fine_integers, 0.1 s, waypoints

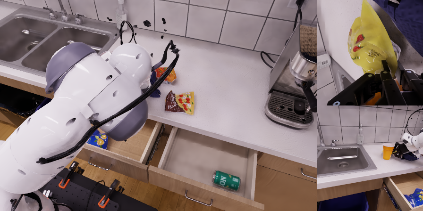R 693 90 223, 73 27 -63, -64 -4 -77, 15. Camera 3 -385 942, 59 24 -77, 38 -92 0
69337,8996,22253,-17633,14857,-5464,1543

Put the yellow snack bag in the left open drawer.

69528,8534,25253,-17674,14868,-5460,1468
